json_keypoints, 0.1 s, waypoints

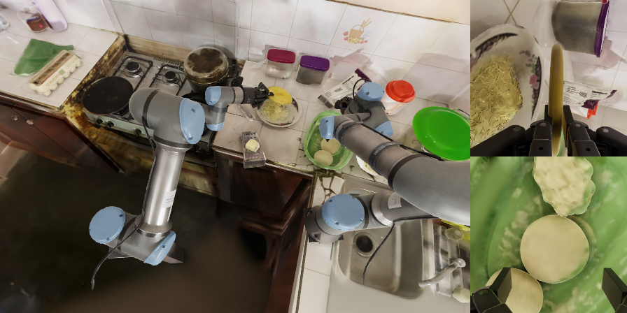R 352 -500 237, 1 0 -100, 3 -100 0, 85. L 588 -227 270, 28 -88 -37, 22 -32 92, 12. Camera -186 -11 1160, 46 -3 -89, -6 -100 1
{"right": {"points": [350.7, -499.9, 356.5, 350.1, -446.9, 236.7, 353.5, -552.2, 236.4]}, "left": {"points": [554.0, -120.6, 314.5, 591.7, -231.7, 284.7, 584.5, -221.7, 255.3]}}

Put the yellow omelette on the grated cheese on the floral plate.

{"right": {"points": [351.1, -500.0, 350.7, 350.2, -446.9, 230.7, 353.6, -552.7, 230.6]}, "left": {"points": [554.2, -121.9, 307.7, 591.3, -232.7, 276.3, 584.5, -222.5, 247.7]}}
